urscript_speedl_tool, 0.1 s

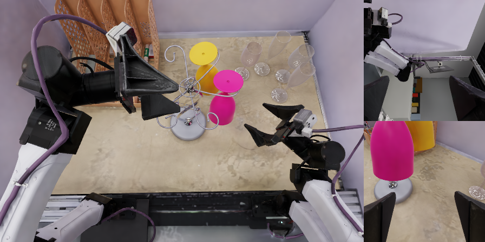R 232 597 209, -73 -8 68, 68 -3 73, 88. L -23 331 155, 99 -1 14, 0 -100 -2, 89. Camera 801, -1 95 31, 100 1 0

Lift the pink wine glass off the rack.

speedl(in_tool([0.018, -0.063, 0.026, 0.14, 0.08, 0.02]), a=5) # right
rq_move(1) # right
speedl(in_tool([0.000, 0.000, 0.000, 0.00, 0.00, 0.00]), a=5) # left
rq_move(0) # left
